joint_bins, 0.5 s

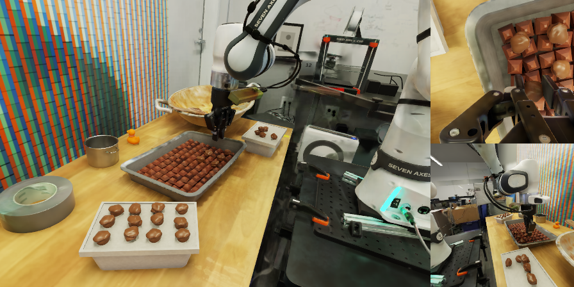R joints -5 16 3 -137 -1 154 12, 504 -25 78, 0 0 -100, 25 97 0, 23. Camera 213 680 414, 35 -83 -43, -90 -43 9

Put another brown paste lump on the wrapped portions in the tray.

128 137 128 130 126 136 130 69
